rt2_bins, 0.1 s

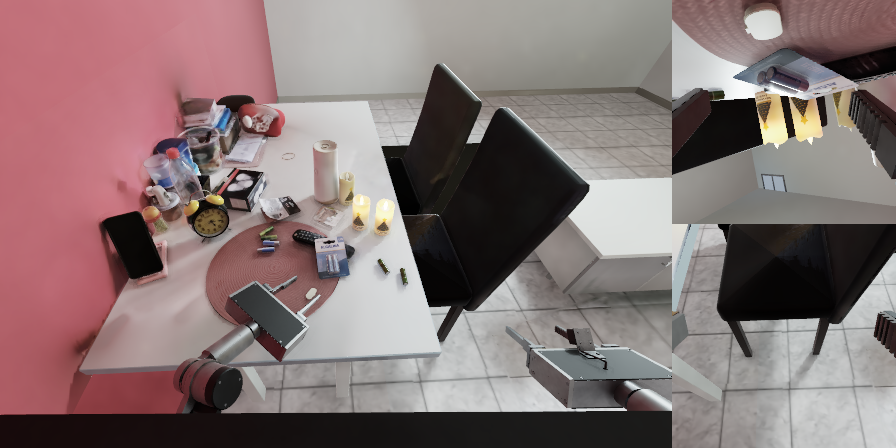R 394 -387 123, 78 3 -62, 2 -100 -2, 92. L 536 81 54, 77 -49 -41, 60 78 20, 68. Base. Camera 143 -2 674, 71 0 -71, 0 -100 -1

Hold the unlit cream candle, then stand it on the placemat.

0 128 128 128 128 128 128 0 127 135 134 160 116 117 66 128 128 128
